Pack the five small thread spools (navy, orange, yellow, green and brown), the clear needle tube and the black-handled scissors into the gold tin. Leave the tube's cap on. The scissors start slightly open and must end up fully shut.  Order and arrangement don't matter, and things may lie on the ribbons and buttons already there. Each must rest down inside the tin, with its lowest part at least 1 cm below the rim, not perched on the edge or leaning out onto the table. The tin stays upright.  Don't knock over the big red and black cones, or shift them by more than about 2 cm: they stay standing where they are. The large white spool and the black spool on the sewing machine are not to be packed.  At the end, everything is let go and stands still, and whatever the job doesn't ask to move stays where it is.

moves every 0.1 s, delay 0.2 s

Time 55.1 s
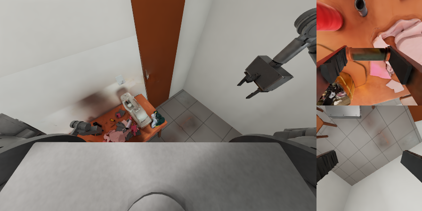C558 R632607342501600499499501600096e699564319 L342739301500600501598500522057e348658220 E500558

L467502441499490500500
L466502442500491500500
L465502442500491500500
L464501442499491500500
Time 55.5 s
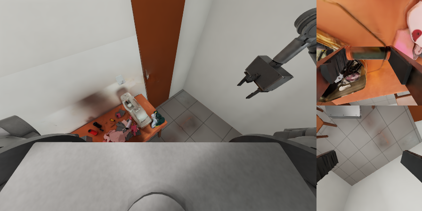C558 R632607342501600499499501600096e699564319 L329740277500600501593500536057e347647200 E500558

L464501443499492500500
L468501449499493500500
L472501455499493500500
L479501468500495500500
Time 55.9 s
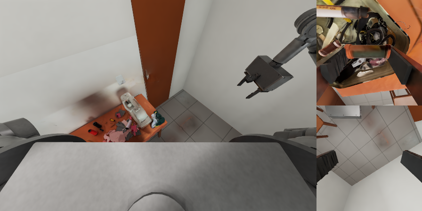C558 R632607342501600499499501600096e699564319 L314741253500600500588499547057e346636186 E500558

L486500478500496500500
L494500489
L498500496
hold
